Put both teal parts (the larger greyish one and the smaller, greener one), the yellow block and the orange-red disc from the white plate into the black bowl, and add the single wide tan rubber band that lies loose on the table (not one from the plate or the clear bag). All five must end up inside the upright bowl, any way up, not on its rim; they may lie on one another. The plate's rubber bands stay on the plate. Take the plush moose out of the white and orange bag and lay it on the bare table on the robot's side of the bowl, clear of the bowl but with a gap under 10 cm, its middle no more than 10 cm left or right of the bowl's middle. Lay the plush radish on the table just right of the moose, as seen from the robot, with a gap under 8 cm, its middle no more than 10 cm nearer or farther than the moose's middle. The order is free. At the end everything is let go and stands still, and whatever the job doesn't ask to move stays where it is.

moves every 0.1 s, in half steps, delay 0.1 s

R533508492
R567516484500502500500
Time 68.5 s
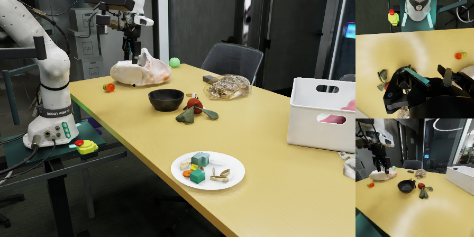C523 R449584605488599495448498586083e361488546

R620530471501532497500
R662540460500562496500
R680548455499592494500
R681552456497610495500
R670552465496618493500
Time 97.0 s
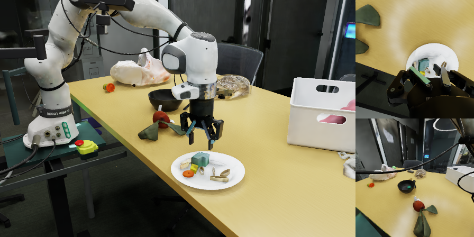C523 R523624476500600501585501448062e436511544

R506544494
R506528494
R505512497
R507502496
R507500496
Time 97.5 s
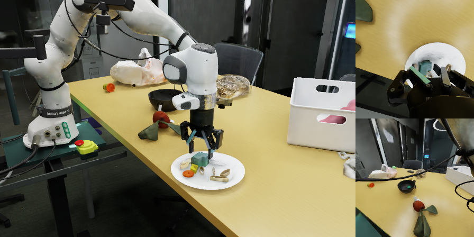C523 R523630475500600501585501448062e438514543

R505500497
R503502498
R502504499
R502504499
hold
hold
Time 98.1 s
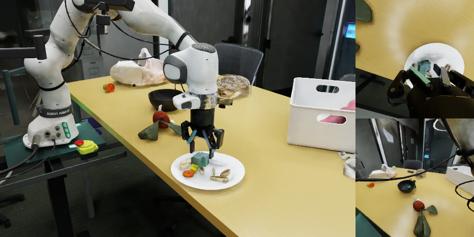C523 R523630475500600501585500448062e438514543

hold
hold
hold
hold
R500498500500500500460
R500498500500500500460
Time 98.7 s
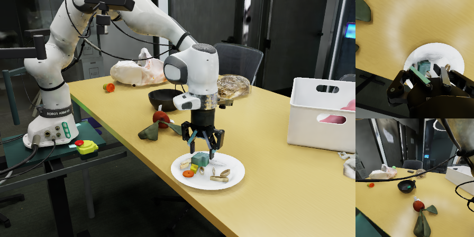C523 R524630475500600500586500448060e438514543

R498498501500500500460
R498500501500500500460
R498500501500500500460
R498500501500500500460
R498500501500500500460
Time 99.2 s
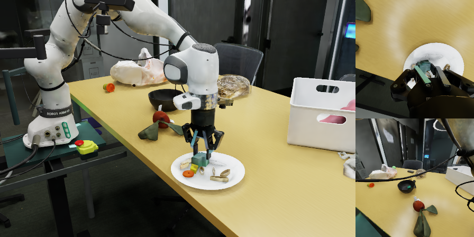C523 R524630475500600500586500448040e438514543

R498500501500500500460
R498470501
R498442501
R490416522
R478396545
R457394597
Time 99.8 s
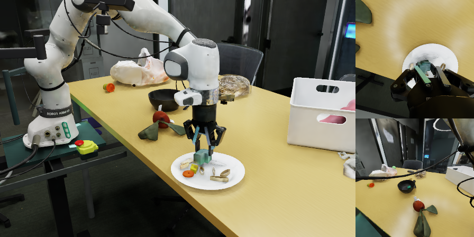C523 R526623475502600500586498449040e435511545

R438400643501502506490
R422414678501496506490
R408424695501490506490
R402434697503482505490
R399438692502474503490
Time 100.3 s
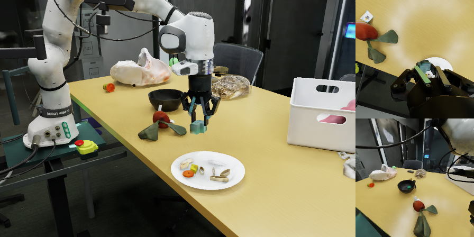C523 R521607503500600499589499455040e420498552

R401444686501468502490
R404448684503464501490
R407454685502460499490
R409458684502456499490
R408464682500456500490
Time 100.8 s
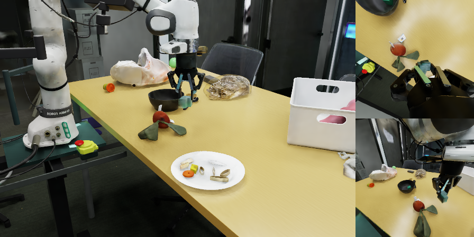C523 R509598537500600500598500480040e400488555

R408468679501456502490
R409476677499456503490
R409482672499458503490
R411494668498462504490
R415502666498466504490
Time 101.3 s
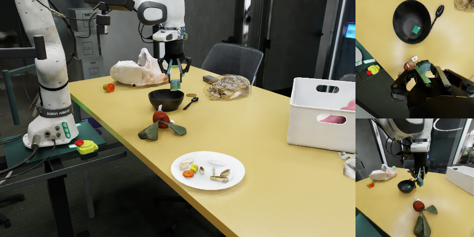C523 R498594573501600502599499510040e387486556

R417522663498474504490
R422538660497480502490
R433574639498490501490
R445604620
R463620575
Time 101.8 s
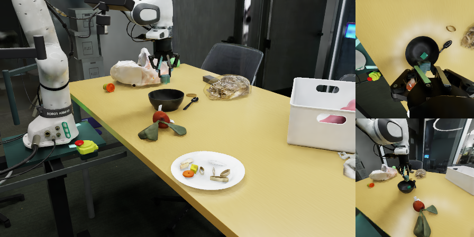C523 R486601604501600500596499526040e386486559

R479624540500506504490
R491612512500506504490
R497598502501508502490
R497586502501506502490
R496578500501506502490
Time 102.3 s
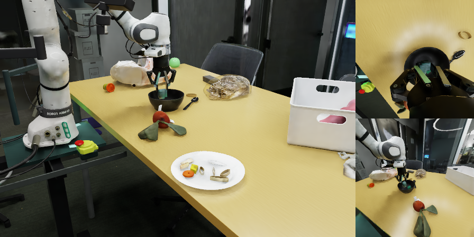C523 R484619608500600500596500526040e395487565

R495554499
R495532499
R495514499
R496502500
R496500500
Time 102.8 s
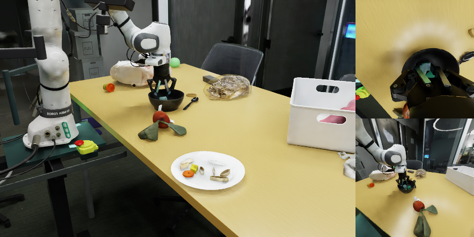C523 R484627609500600500597501525040e400489569

R495500499
R495500499
R495500499
R494498501
R496498500
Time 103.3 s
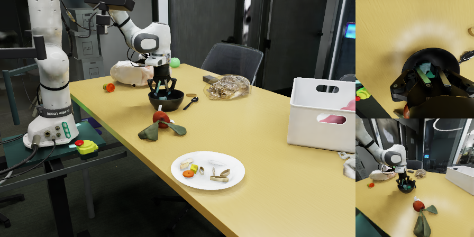C523 R483628608499600500597501524040e400489569

R496498500
R497496499
hold
hold
hold
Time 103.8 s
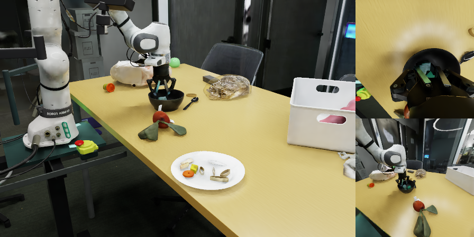C523 R483627609499600500597501524040e400489569

hold
hold
hold
hold
R500502500500500500514
R500500500500500500513
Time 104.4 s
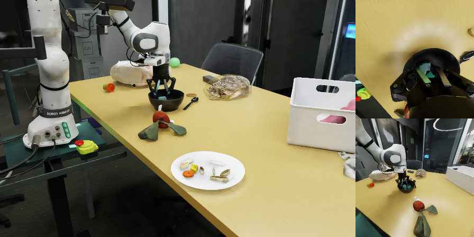C523 R483627609499600500597500524040e399488568

R500500500500500500513
R502500499500500500509
R503470494
R505438485
R515418438
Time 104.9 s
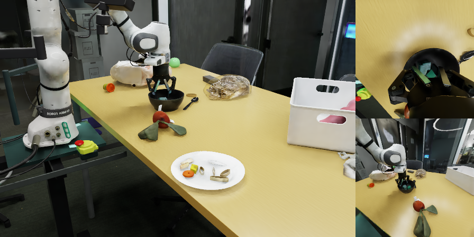C523 R483625608500600501597500523053e398488567

R523408389498496501500
R533420344498488501500
R538438315497480502500
R535460308497472502500
R534474309495466503500
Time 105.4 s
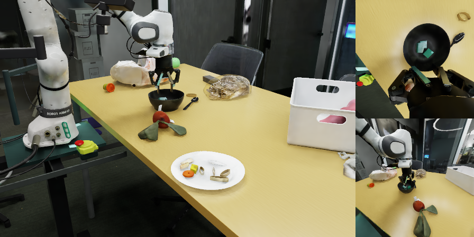C523 R490612584501600503596498527053e390486559

R534484313495462503489
R538488315493458504489
R542490315493456504490
R547494312493454504500
R550502308493454504500
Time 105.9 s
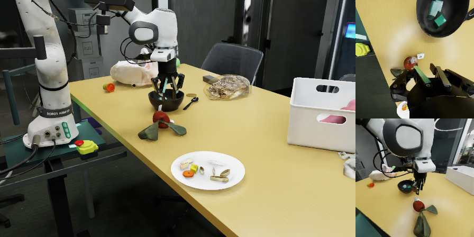C523 R495609551503600503588496547041e391486554

R552508309492454507500
R553512311495456508500
R557516313495456508500
R559520312495458508500
R561522311495460508500
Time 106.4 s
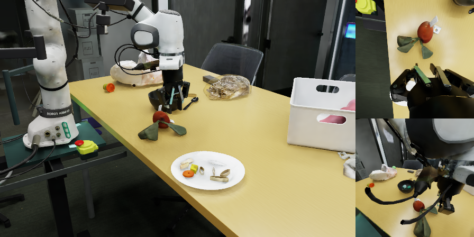C523 R502610516504600502574496567041e401489552

R561528311496464509500
R561530311496468509500
R562536310496476509500
R562542310498482508500
R557550332501488509500
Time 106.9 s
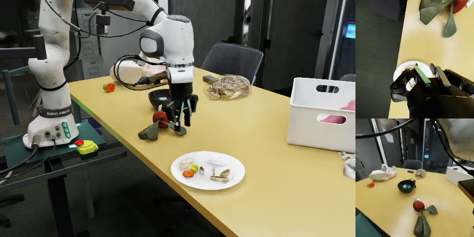C523 R510612482504600500564498577041e419498549

R554558355501490509500
R543572407502490508500
R536580451502492508500
R527584482503492505500
R521582497503492505500
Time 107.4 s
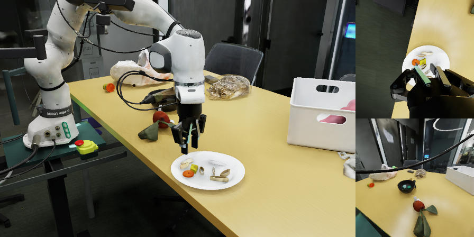C523 R514621465501600499563500577041e433509542

R519578496504492502500
R517574490502492499500
R514556485502494499500
R511540484500494500500
R512526486500494500500
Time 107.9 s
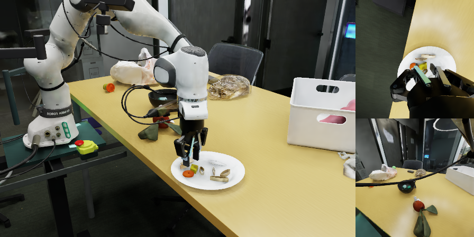C523 R515631466499600500563501578041e437514541

R514518489501494497500
R514516489501494497500
R513518490502494499500
R509518492
R508516493
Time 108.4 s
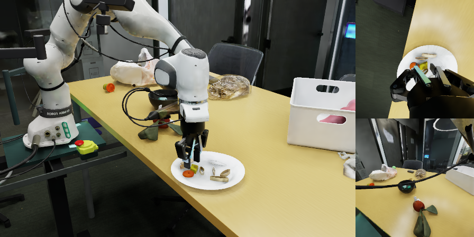C523 R516632465500600500561500579041e438515540

R505510497
R503504498
hold
R499494503
R498494504
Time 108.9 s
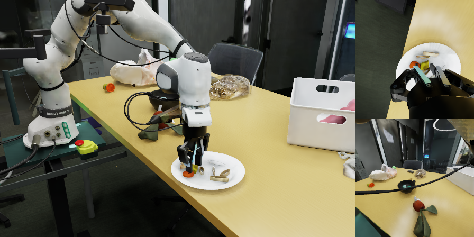C523 R517634464500600500561500580041e439517539

R496496505
R496496505
R496496505
R495496503
R495496503
R496496505
R495496503
R496496505
R494496506
R495498503
R495498503
R495500503
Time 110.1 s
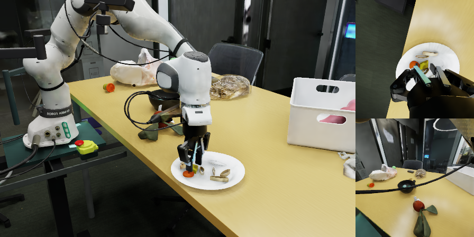C523 R517633464500600500561500580041e439517539

R496502500
R496502500
hold
hold
hold
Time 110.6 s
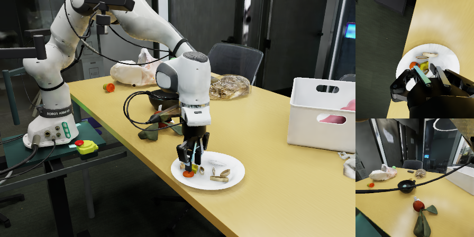C523 R516633465499600501561500579041e439516539

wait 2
R502500499499500498460
R502500499499500498460
R502500499497500499460
R502500499497500499469
R502500499497500499473
